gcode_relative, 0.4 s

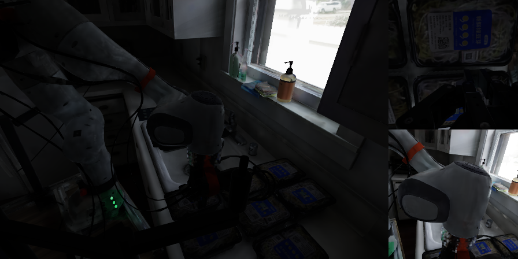R 192 -359 146, -2 0 -100, -96 29 2, 16. Camera -92 -675 673, 54 66 -53, 78 -63 0

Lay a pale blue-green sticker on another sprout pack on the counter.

G91 G1 X-11.9 Y-21.0 Z-11.6 A0.1 B0.0 C-1.0 S0.0
